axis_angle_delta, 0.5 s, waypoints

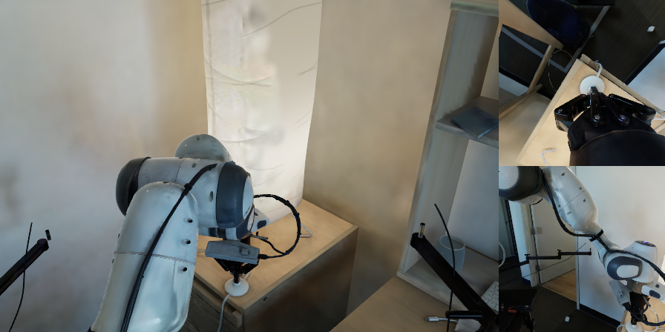R 674 15 44, -1 0 -100, 2 100 0, 0. Camera -319 -217 986, 85 17 -49, 20 -98 0

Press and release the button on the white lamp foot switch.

position: 0.4 -0.1 -0.8; rotation: 0.01 -0.64 0.77 0.7
